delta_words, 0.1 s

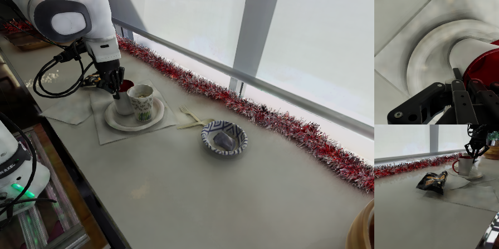R -239 394 576, 0 100 6, 28 -6 96, 6. Camera 494, 2 68 74, 100 -3 0

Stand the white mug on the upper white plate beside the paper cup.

R left 2 down 5 tipaway 1 tipright 1 close 6
